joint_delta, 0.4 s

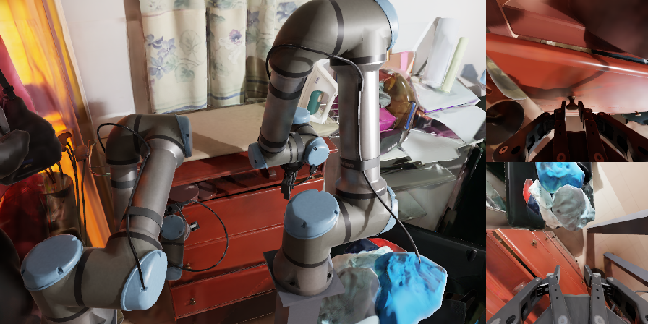R joints -86 -111 -142 -15 91 128, 379 -375 -80, 0 0 -100, -83 56 0, 53. L joints -108 -171 -119 59 94 -26, 469 0 -283, 64 -13 -76, 7 -97 23, 29. Camera -558 28 817, 77 -20 -61, -25 -97 0

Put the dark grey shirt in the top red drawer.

R500500500500500500501 L500500501499500500536
